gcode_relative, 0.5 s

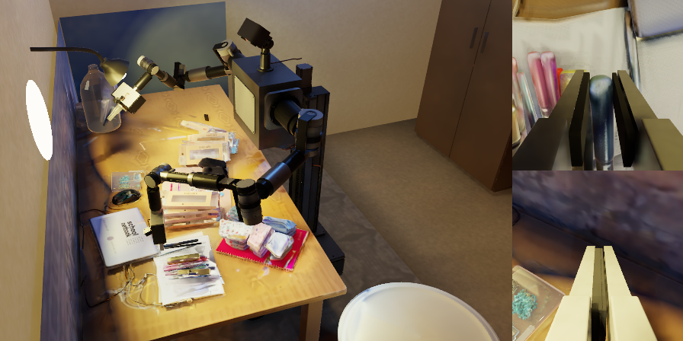R 672 -340 272, 79 23 -57, 35 -93 10, 0. L 622 356 79, 0 0 -100, -18 -98 0, 11. Base. Head 9 52. Camera 796 1688 1300, -31 -76 -56, -93 38 0

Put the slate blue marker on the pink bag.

T2 G91 G1 X-2.9 Y-29.9 Z94.7 A-0.1 B-0.1 C0.2 S0.0
